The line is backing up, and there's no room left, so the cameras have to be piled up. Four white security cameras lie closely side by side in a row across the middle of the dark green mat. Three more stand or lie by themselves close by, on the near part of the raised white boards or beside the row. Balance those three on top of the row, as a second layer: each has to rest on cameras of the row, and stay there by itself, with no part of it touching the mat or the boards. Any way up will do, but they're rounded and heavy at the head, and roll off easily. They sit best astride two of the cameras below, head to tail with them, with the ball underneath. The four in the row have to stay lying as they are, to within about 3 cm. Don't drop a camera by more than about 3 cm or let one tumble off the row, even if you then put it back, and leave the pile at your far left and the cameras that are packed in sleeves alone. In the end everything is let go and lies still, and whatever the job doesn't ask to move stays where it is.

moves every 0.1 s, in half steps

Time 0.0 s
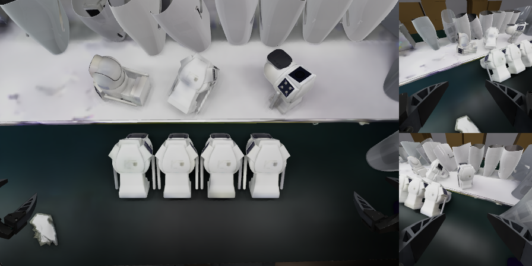C570 R599668275469560574593501538089e599596159 L396666275532560573591501459090e428646173

R500500503e506496505
R502502514502496501500e523486523
R502506530503490502500e545472547
R500514543503486502500e560464569
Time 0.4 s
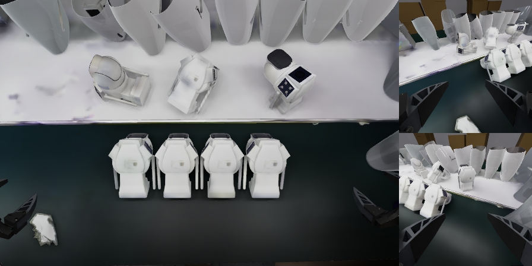C570 R600668279465558574591502541089e604593165 L396666275532560573591501459090e428646173

R494520554505484504500e566464591
R485526565505484506500e565470609
R476534570507486508500e557482620
R465538571507486511500e544496623
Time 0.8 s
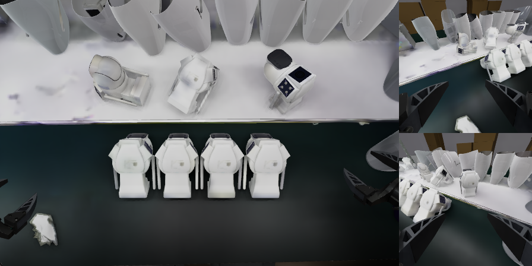C570 R596673293455551573586504550089e616588186 L396666275532560573591501459090e428646173

R460542565506488512500e532508616
R460540558507492511500e520514602
R463536542504496508500e510516579
R474524523e505512546
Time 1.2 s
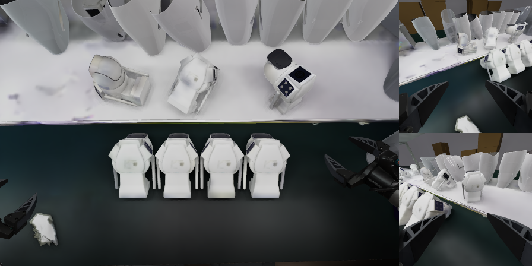C570 R589680303448545573584508554089e620590204 L396666275532560573591501459090e428646173

R490508510e501506518
hold
hold
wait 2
R500504510502498501500e500504513
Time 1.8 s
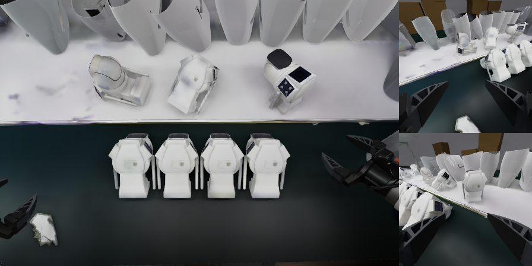C570 R588681304448544573583508554089e620591207 L396666275532560573591501459090e428646173

R502512534506498499500e501516538
R501524567508496496500e497530569
R491530594510494497500e490544591
R475532607513494500500e480556601
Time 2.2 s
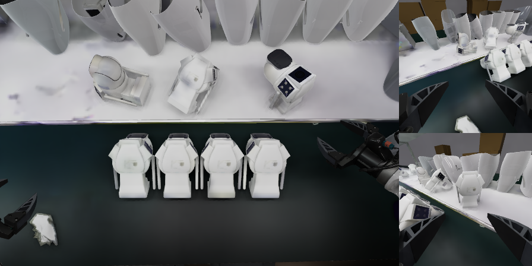C570 R588685319447540575582504557089e619597220 L396666275532560573591501459090e428646173

R462534607514494501500e470564598
R454534596515496504500e462564585
R456526577512498504500e464554566
R469518544506500502500e475534539
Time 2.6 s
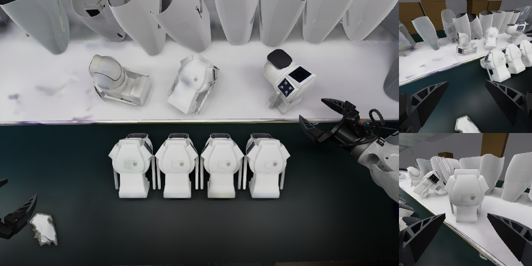C570 R580691337444532577581500559089e613608236 L396666275532560573591501459090e428646173

R487506517e489514514
R499502504
hold
hold
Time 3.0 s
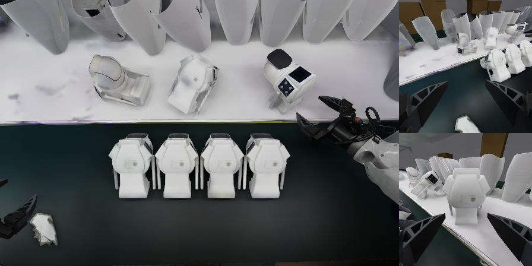C570 R579691338445531577581500558089e611609238 L396666275532560573591501459090e428646173

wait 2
R493504509
R487506517500498500500
R487506517
R488506519
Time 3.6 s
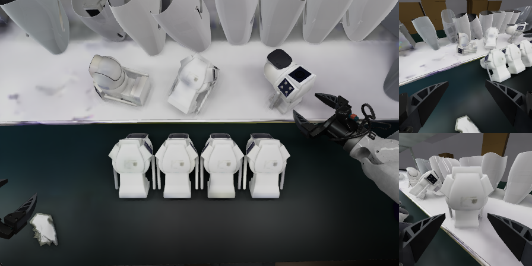C570 R577692341444531577581500559089e610611240 L396666275532560573591501459090e428646173

R487508523500498500500
R487506520
R488506519
R487508517
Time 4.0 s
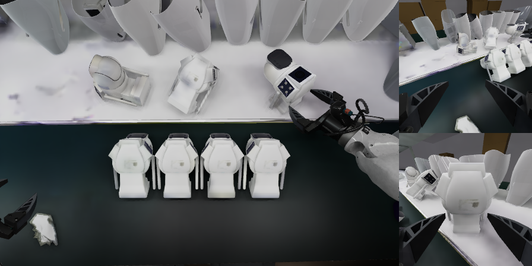C570 R574693345443531576580500560089e607613243 L396666275532560573591501459090e428646173

R485508519
R489508517
R491506515
R490506513
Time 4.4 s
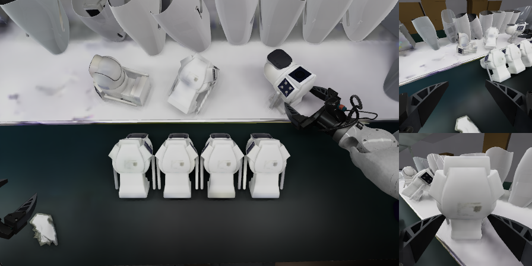C570 R572695349443531576580500560089e605615246 L396666275532560573591501459090e428646173

R490506513
R494504508
R495504506
R494504508
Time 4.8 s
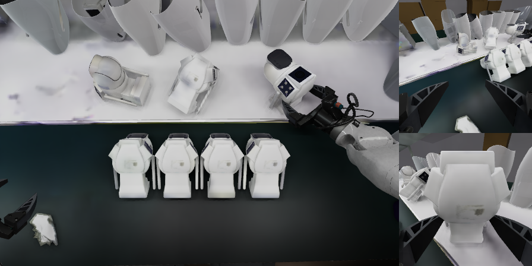C570 R571695350443531576580500560089e603616247 L396666275532560573591501459090e428646173

R495502506
R499500502500500500460
R502500501500500500460
R502500501500500500460
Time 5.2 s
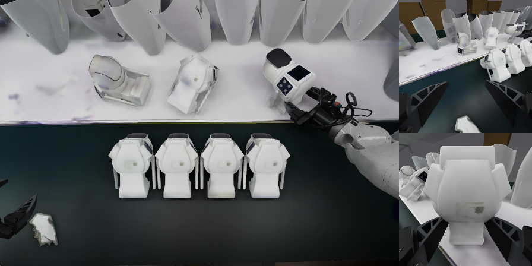C570 R570696351443531576580500560065e603616248 L396666275532560573591501459090e428646173

R500500500500500500460
R500500500500500500460
R500500500500500500460
R500488500
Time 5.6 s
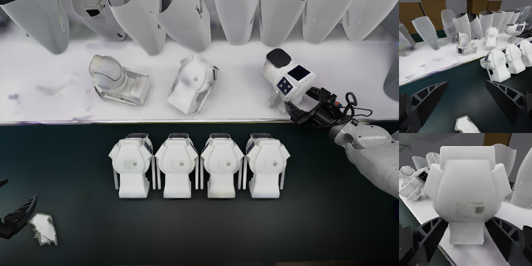C570 R570696351443531576580500560065e603616247 L396666275532560573591501459090e428646173

R500476500
R502466501
R504466505
R502478504
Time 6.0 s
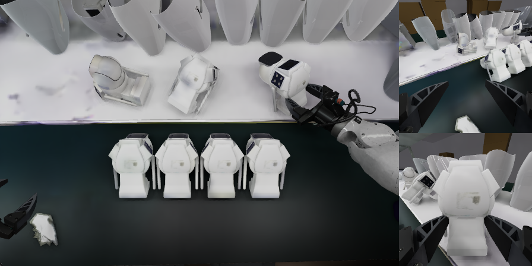C570 R570691351443532576580500560065e605613246 L396666275532560573591501459090e428646173

R502490501
R503494502
R503494502
R503494502
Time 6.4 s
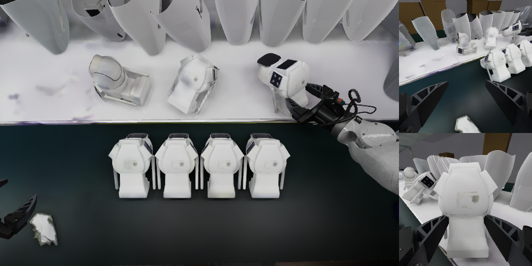C570 R570691350443532576580500560065e606613246 L396666275532560573591501459090e428646173

R503494502
R503494502
R500496503
R500496503
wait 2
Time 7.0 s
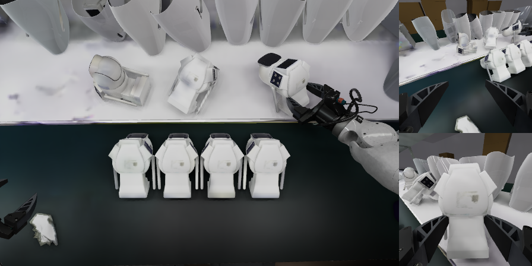C570 R570690351443531576580500560065e606613246 L396666275532560573591501459090e428646173

hold
hold
hold
hold
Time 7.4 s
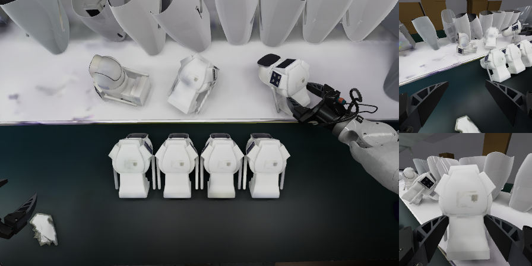C570 R570690351443531576580500560064e606612246 L396666275532560573591501459090e428646173

hold
R486490499503494500490e500496503
R450462496508476499490e500486510
R405426485514454495490e499470517
R376398467521438493490e501454521
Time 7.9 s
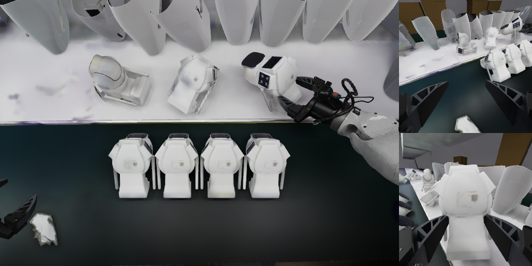C570 R557680348427527563563493577064e606608248 L396666275532560573591501459090e428646173

R371388441523426490490e500444523
R388396416522418482490e501436521
R416408397522416474490e501432516
R448428391520420470490e503432510
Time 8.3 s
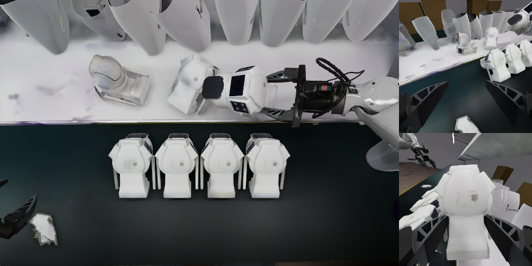C570 R536659329407534515506473596064e606595252 L396666275532560573591501459090e428646173

R478450394517428468490e502436504
R503466411516442469490e501444498
R515478435512456474490e502456497
R515490461505476484490e501476496
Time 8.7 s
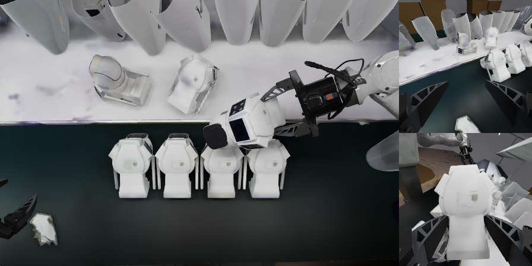C570 R536653313416552485463467587064e606585252 L396666275532560573591501459090e428646173

R507498485502492494490e501490498
R502502494
R501504498
hold
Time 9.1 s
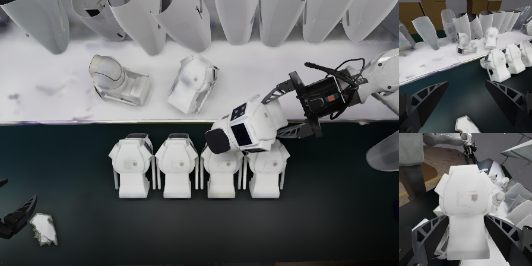C570 R537652312417554483461466586064e606583253 L396666275532560573591501459090e428646173

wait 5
R492502494501492496490e494496508
R470506477508472483490e478482526
R447510457516446469490e456462547
R443510446523424457490e434444560
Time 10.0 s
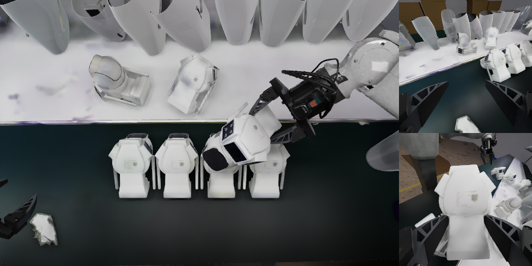C570 R531655306434568468435469569064e600579258 L396666275532560573591501459090e428646173

R461512449529414449490e419432562
R484508465532414446490e412428551
R505504484529424446490e415432538
R514496498525440454490e428442525
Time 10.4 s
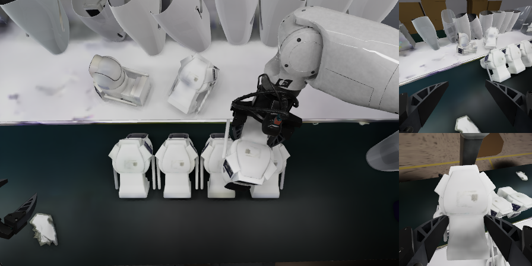C570 R529657300481590461403489522064e586567267 L396666275532560573591501459090e428646173

R510494503518462471490e453462512
R506496502507484488490e479484504
hold
hold
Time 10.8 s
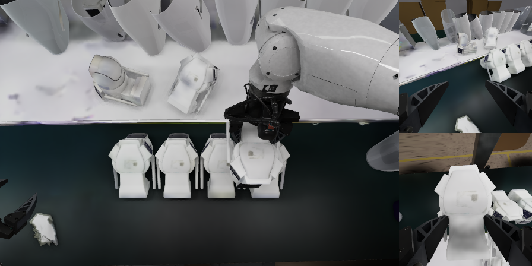C570 R530656300499594466400500505064e579562269 L396666275532560573591501459090e428646173

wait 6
R499506507493500499490
R499512512486498499490
R499518514484500498490
R499518514487500497490
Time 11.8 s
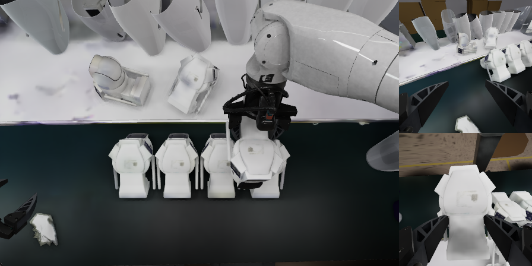C570 R530658302500590457400502504064e574565272 L396666275532560573591501459090e428646173

R499518507494500498490e469502514
R499516502e481496505
R503514500
R500516500
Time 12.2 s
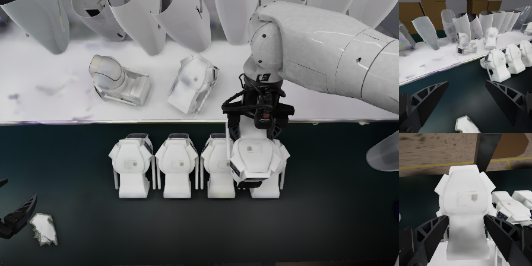C570 R530661303501590456400503504064e571566274 L396666275532560573591501459090e428646173

R499516504
R498514509
R499512512
R501512508
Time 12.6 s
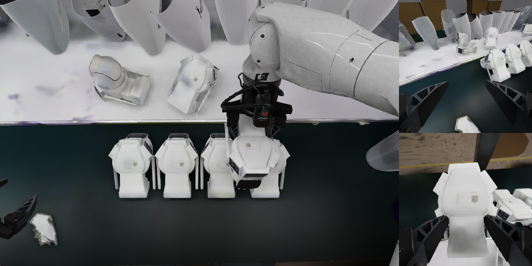C570 R530663305501590456400502504065e570568275 L396666275532560573591501459090e428646173

R499512507
R501512506
R499512504
R499510502
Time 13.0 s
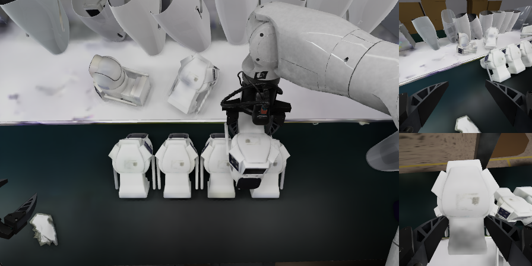C570 R530665307501590456400502504065e568569276 L396666275532560573591501459090e428646173

R499510502
R500510503
R500510503
R500510503
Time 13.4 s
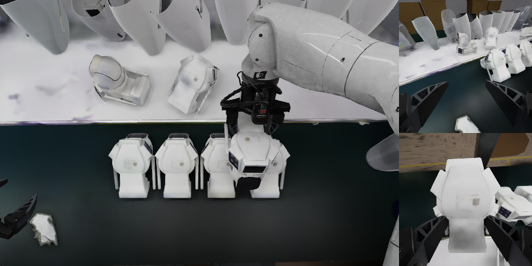C570 R530666307501590456400502504065e568570276 L396666275532560573591501459090e428646173

R499510504
R499508504
R500510500
R499510494
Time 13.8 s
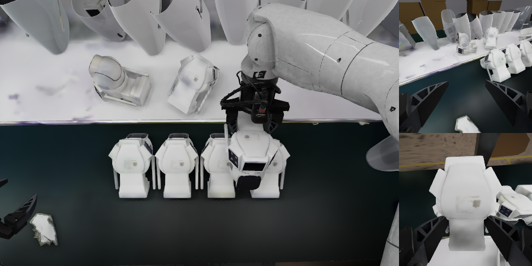C570 R530667308501590456400503503065e567571277 L396666275532560573591501459090e428646173

R499510492
R499510492
R499508494
R501506496
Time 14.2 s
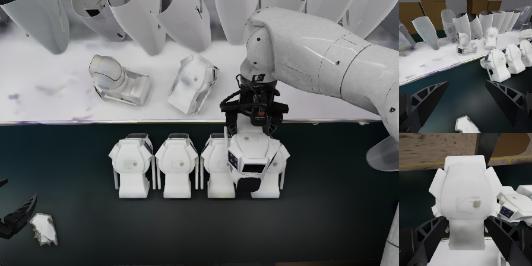C570 R530669307501590456400503503065e567572277 L396666275532560573591501459090e428646173

R500504497
hold
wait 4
R500502500500502500526
R500502500500500500526
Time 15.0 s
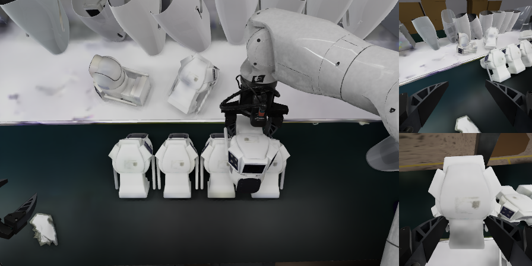C570 R530669307501590456400503504076e568572277 L396666275532560573591501459090e428646173

R501500498500500500522
R501500498500500500505
hold
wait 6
R502462527513500500500e515480491
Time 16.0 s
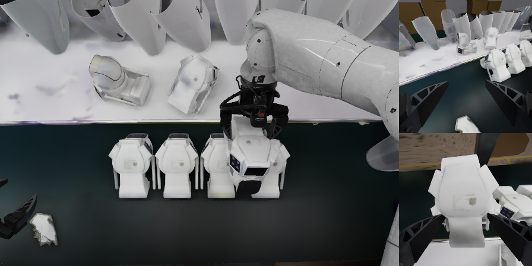C570 R530668308501590457400503504089e569571276 L396666275532560573591501459090e428646173

R509384573538498497500e544446469
R506356583547498498500e551438461
R497414543526500502500e528466476
R499480504
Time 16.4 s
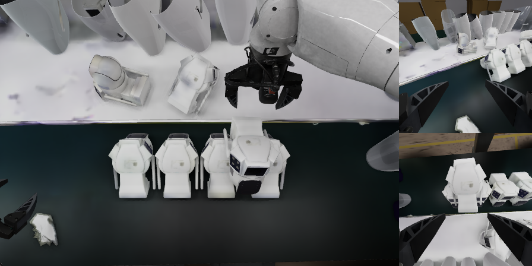C570 R532649319502598478400503504089e575563271 L396666275532560573591501459090e428646173

R500502497
hold
hold
R556492513505510494500e522488484
R678474529517534481500e573468445
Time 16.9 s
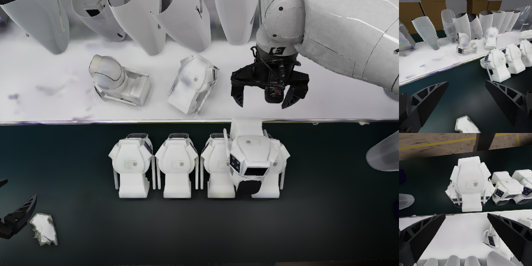C570 R541647321505598481401507510089e578562269 L396666275532560573591501459090e428646173

R765464520525552474500e611460409
R719476495518544483500e593474415
R595494485506520495500e543490457
R518500493
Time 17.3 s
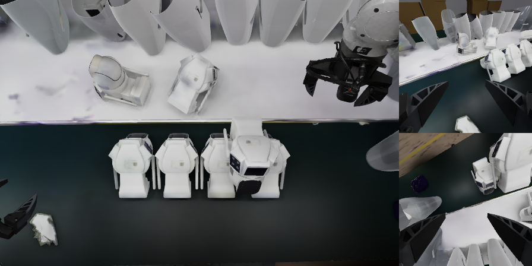C570 R574643322512599490407515534089e593557256 L396666275532560573591501459090e428646173

hold
hold
hold
L504500505e499502502
L511498521504502498500e498504509
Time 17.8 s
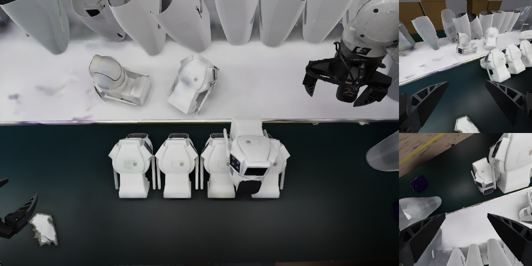C570 R574643322512599490407515534089e593557256 L397666276532560573591501459090e428647174

L521496544509502495500e494510518
L533492566513504490500e491514528
L546490584515504487500e487516536
L560486599517506485500e486518545
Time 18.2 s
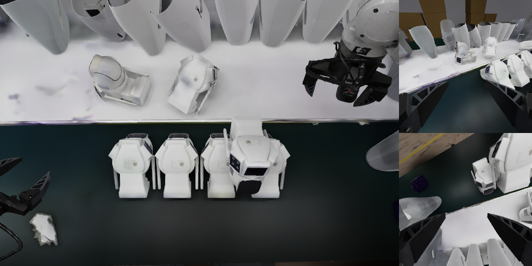C570 R574643322512599490407515534089e593557256 L404664291538550578590498457090e426649179

L574482607515508484500e484520553
L583478615515508484500e482520559
L596476617513508483500e483518565
L607476613512510481500e483514568
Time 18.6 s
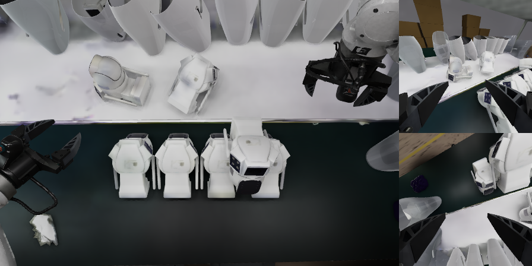C570 R574643322512599490407515534089e593557256 L422661314547537580588491453090e423653191

L618476609509512485500e482512572
L624480601504510488500e480508575
L630484590500512490500e481504577
L631494576498512493500e481498577
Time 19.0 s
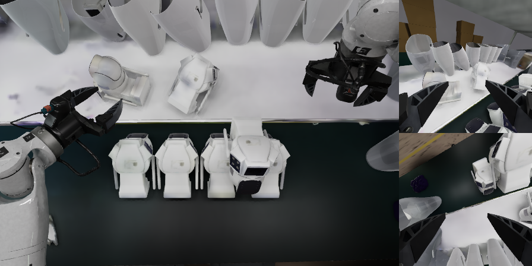C570 R574643322512599490407515534089e593557256 L443658332555531578584485447090e420654204

L627502565496510499500e480494575
L622514551492512504500e481490574
L612524538490510510500e482486572
L599534529489508514500e483484568
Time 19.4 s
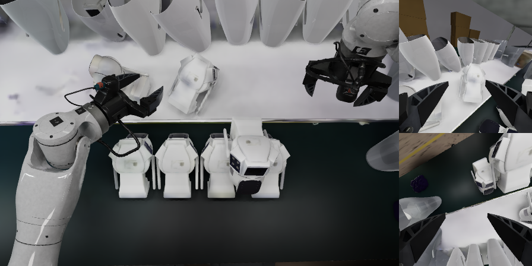C570 R574643322512599490407515534089e593557256 L471663343558539572581483443090e416652219

L585540518489508517500e484480561
L567546511490506520500e484478556
L549550505491504521500e485478549
L534550501493504522500e487478543
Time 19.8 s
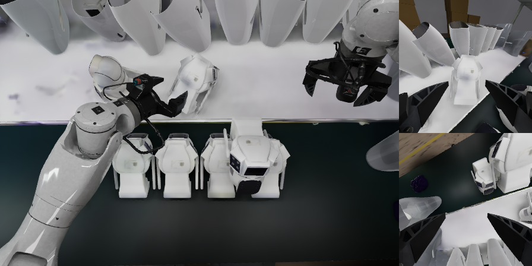C570 R574643322512599490407515534089e593557256 L483673345554552566581490442090e413648230

L520548500493502522500e488480539
L510542500494500521500e490482533
L503534500497500518500e490484525
L500526500497500513500e494488518
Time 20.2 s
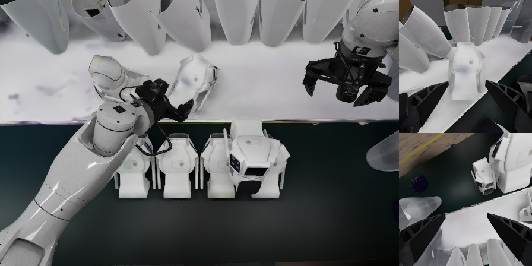C570 R574643322512599490407515534089e593557256 L486681344547561564581498442090e411645236

L497516500498500509500e496492512
L499506502e499496504
hold
hold
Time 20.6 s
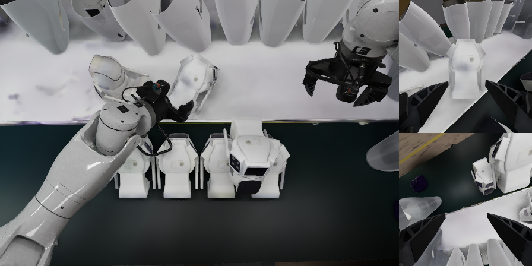C570 R574643322512599490407515534089e593557256 L485683345545562564581500442090e411644237

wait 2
L507506508
L513512515
L513510515
L513510515
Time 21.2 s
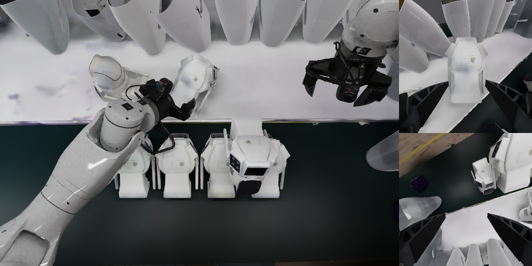C570 R574643322512599490407515534089e593557256 L487685347545563564581501442090e413645239

L515512519
L515510517
L513510515
L513512515
